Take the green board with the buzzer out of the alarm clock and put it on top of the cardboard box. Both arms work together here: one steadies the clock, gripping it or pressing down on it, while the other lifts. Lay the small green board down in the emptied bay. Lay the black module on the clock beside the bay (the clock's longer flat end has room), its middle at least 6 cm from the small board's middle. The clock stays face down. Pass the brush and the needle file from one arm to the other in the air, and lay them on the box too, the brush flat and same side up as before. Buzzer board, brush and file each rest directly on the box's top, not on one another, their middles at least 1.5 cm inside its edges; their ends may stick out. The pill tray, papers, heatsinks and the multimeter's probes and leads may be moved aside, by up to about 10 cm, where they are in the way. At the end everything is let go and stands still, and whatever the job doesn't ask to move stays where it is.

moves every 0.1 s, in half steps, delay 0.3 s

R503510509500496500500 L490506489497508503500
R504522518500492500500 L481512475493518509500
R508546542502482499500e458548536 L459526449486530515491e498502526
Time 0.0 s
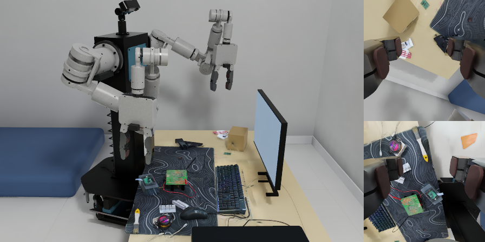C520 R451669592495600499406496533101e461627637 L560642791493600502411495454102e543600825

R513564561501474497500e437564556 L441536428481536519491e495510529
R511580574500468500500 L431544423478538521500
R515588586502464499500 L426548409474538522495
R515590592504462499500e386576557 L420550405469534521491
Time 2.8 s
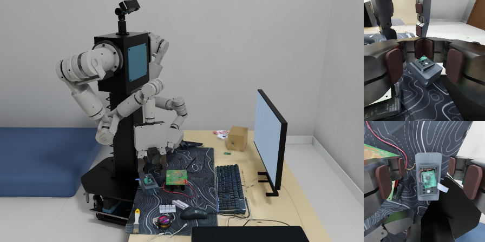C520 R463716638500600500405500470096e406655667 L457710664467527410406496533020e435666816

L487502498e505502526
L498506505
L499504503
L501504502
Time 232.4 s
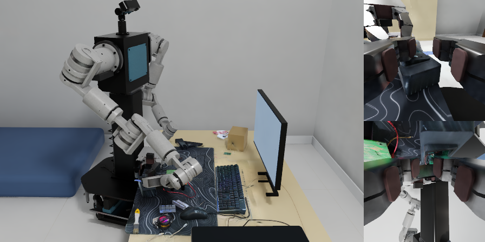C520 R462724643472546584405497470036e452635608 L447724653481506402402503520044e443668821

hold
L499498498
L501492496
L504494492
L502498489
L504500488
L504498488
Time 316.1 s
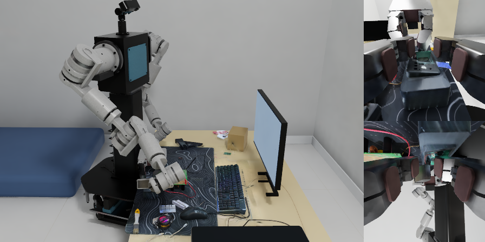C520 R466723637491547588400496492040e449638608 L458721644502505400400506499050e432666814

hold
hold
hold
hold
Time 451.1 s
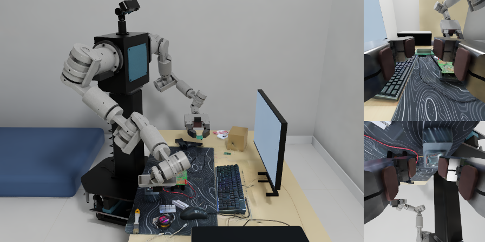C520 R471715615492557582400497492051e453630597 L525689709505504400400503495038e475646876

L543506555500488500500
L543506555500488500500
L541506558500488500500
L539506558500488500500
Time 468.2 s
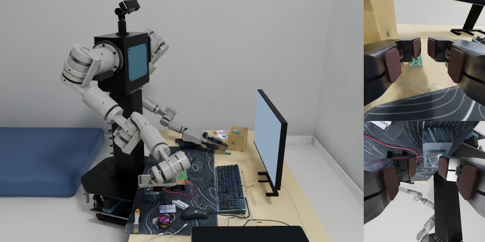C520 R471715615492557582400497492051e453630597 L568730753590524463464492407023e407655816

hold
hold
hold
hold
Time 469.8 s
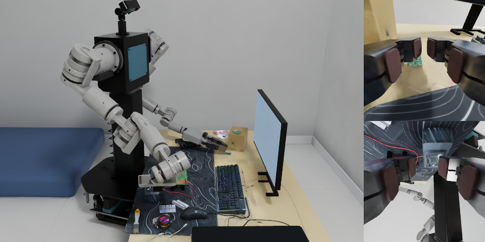C520 R471715615492557582400497492051e453630597 L568730753589525463463492407023e408655817

hold
hold
hold
hold
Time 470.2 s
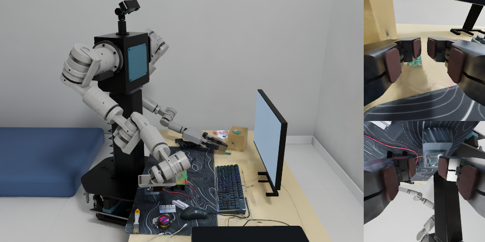C520 R471715615492557582400497492051e453630597 L568730753589525463463492407024e408655817

hold
hold
hold
hold
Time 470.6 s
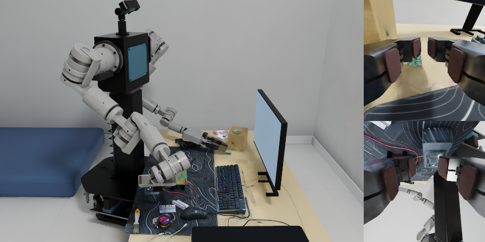C520 R471715615492557582400497492051e453630597 L568730753589525463463492407024e408655817

hold
hold
hold
hold
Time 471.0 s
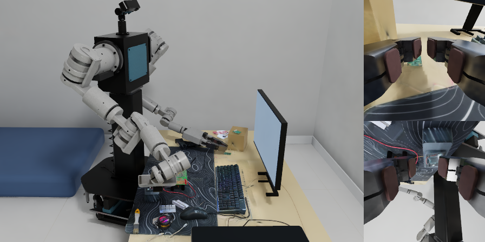C520 R471715615492557582400497492051e453630597 L568730753589525463463492407023e408655817

hold
hold
hold
hold
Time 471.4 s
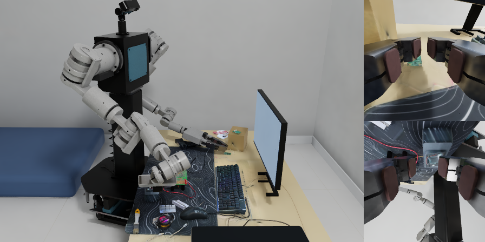C520 R471715615492557582400497492051e453630597 L568730753589525463463492407024e408655817

hold
hold
hold
hold
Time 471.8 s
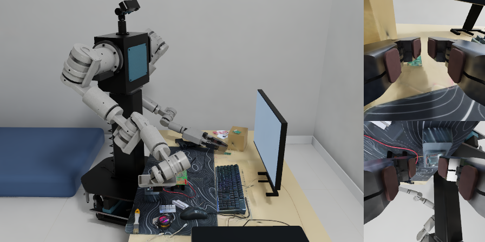C520 R471715615492557582400497492051e453630597 L568730753589525463463492407024e408655817

hold
hold
hold
hold
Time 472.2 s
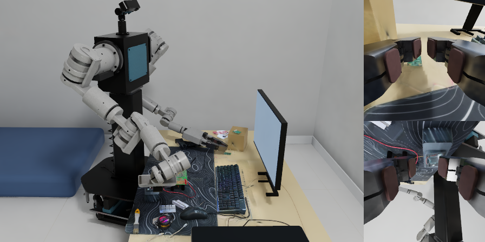C520 R471715615492557582400497492051e453630597 L568730753589525463463492407023e408655817

hold
hold
hold
hold
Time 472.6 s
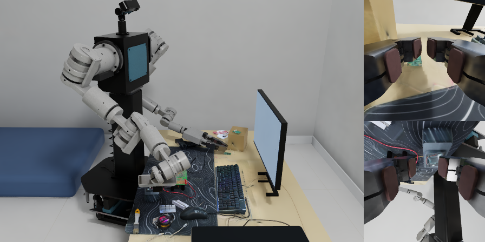C520 R471715615492557582400497492051e453630597 L568730753589525463463492407024e408655817

hold
hold
hold
hold
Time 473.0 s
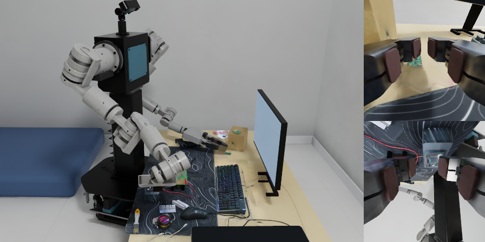C520 R471715615492557582400497492051e453630597 L568730753589525463463492407024e408655817

hold
hold
hold
hold
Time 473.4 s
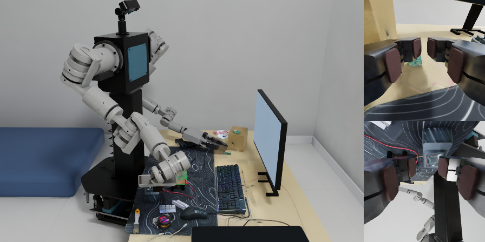C520 R471715615492557582400497492051e453630597 L568730753589525463463492407023e408655817

hold
hold
hold
hold
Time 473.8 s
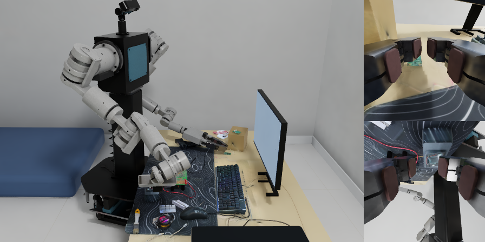C520 R471715615492557582400497492051e453630597 L568730753589525463463492407024e408655817

hold
hold
hold
hold
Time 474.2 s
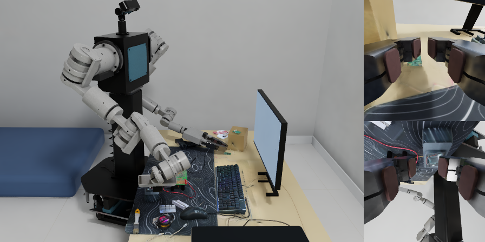C520 R471715615492557582400497492051e453630597 L568730753589525463463492407024e408655817

hold
hold
hold
L503506501
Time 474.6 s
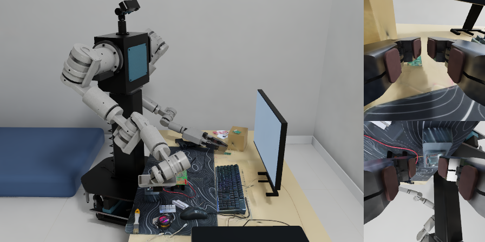C520 R471715615492557582400497492051e453630597 L568730753589525463463492407023e408655817

L507514502
L509518501
L511520500e519510506
L507516502e516508509
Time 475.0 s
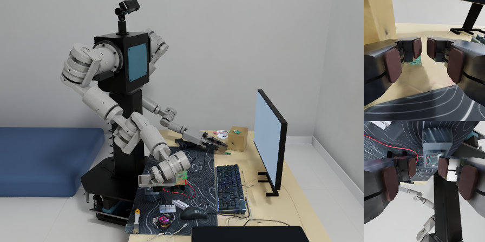C520 R471715615492557582400497492051e453630597 L568731753589525462463491407023e408655817

L503512501
L502510499
L500510500
L500508500
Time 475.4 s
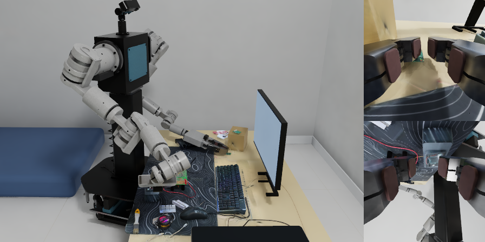C520 R471715615492557582400497492051e453630597 L570735753589525462463491407024e411657817

L500508500
L494504506498504501500
L488502513498506501500
L481504517501508502500
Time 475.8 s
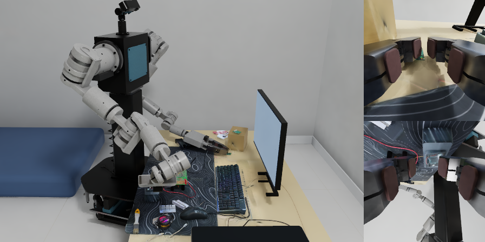C520 R471715615492557582400497492051e453630597 L570735753589524462463492407024e412657818

L481502519501508502500
L479502520502508499500
L479504520500508500500
L482504521500508500500
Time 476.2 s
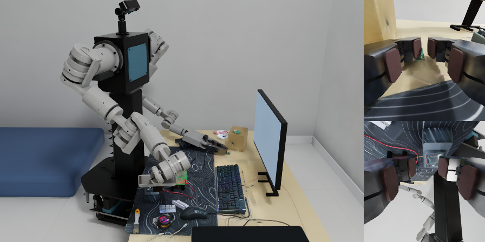C520 R471715615492557582400497492051e453630597 L568735755588524458459491409024e413657824

L483502523500510500500
L486504526501510502500
L488504525501510502500
L488502527500512500500
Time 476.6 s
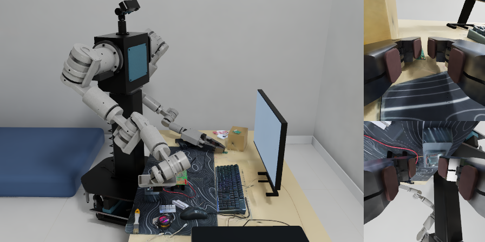C520 R471715615492557582400497492051e453630597 L564735759585524453453491412023e413656834

L491504529500512500500
L495504529502512499500
L497502527502512499500
L497502529501512502500
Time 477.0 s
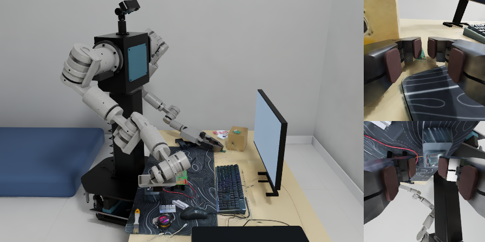C520 R471715615492557582400497492051e453630597 L562735764581524446446491416023e416655846

L497502529501512502500
L495504529500512500500
L497504529500510500500
L498502530500510500500
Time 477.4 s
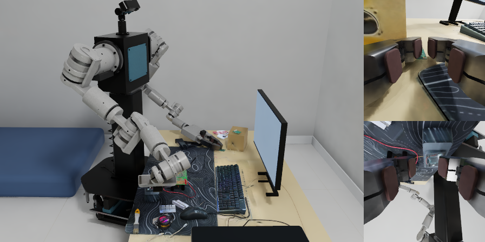C520 R471715615492557582400497492051e453630597 L561735769575524439439491421023e422653856

L497502529500510500500
L497504529503510501500
L497504529503512501500
L497504529500512500500
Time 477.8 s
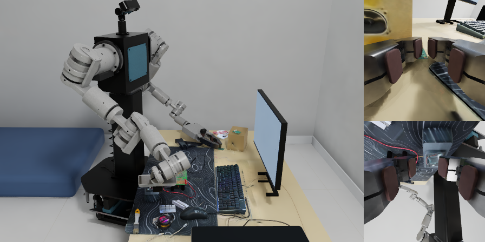C520 R471715615492557582400497492051e453630597 L560735775570523433433491427023e428651864

L498504530500510500500e527496516
L498502530501510502500
L497502529501510502500
L495504529500510500500
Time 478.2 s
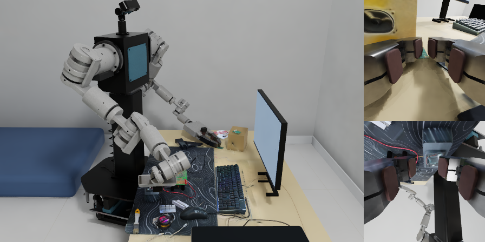C520 R471715615492557582400497492051e453630597 L559736780564524427427491433023e435649870

L495504529500510500500
L495502529500512500500
L493504528501512502500
L493504528501512502500
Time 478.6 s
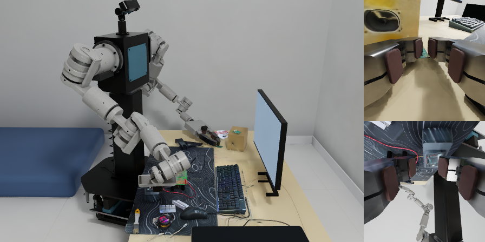C520 R471715615492557582400497492051e453630597 L558736785558523422422491438023e441648874

L490502527500512500500
L492502526502510499500
L493504524503510501500
L496504514
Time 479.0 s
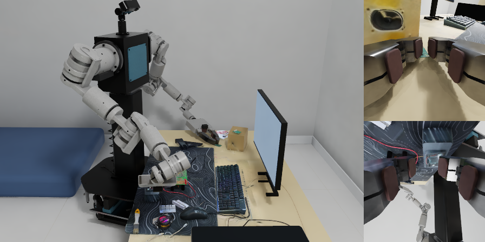C520 R471715615492557582400497492051e453630597 L556735791551523417416491446023e449647877

L500502506e502504495
Le495506493
hold
hold
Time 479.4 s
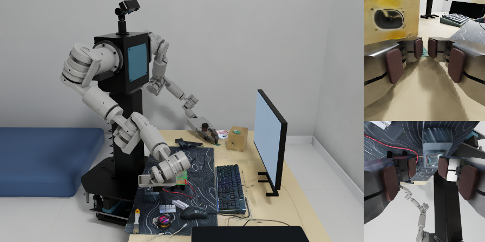C520 R471715615492557582400497492051e453630597 L555736794546524415413492451023e455646878

hold
L500494500
L500486500
L495484504499492496500
L496482508497486491500
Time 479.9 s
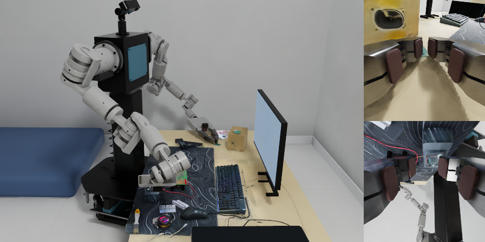C520 R471715615492557582400497492051e453630597 L555736795546524415413492451023e453646877

L489484512492474484520
L490482518491464475521
L490490514492470482514
L493496511494480489506
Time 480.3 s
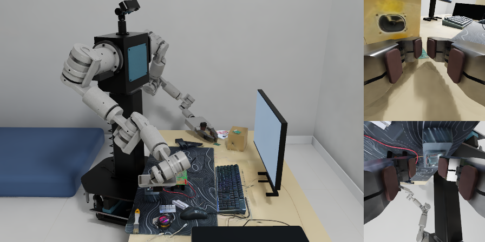C520 R471715615492557582400497492051e453630597 L554733796554521418417496444030e446647876

L499496504498490494500
hold
hold
hold
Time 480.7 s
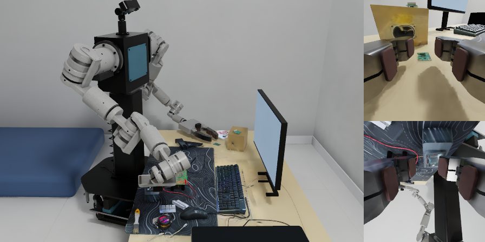C520 R471715615492557582400497492051e453630597 L552731798569510429428502430052e433652864

hold
hold
hold
hold
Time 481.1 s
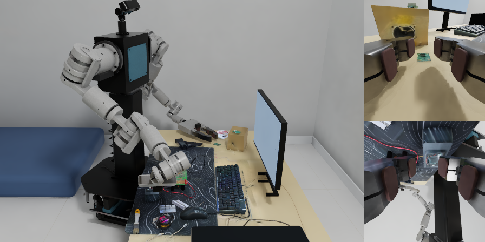C520 R471715615492557582400497492051e453630597 L552731798570510429429502430051e432653863

hold
hold
hold
hold
